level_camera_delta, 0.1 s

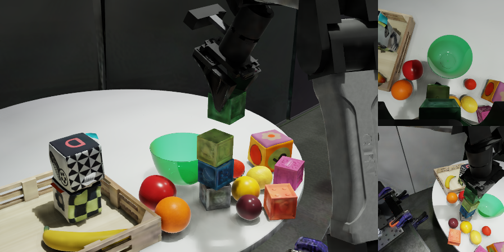R 75 332 862, -39 86 32, 63 -1 78, 48. Camera 570, 0 41 91, 100 0 0

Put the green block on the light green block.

R482514509503508502489
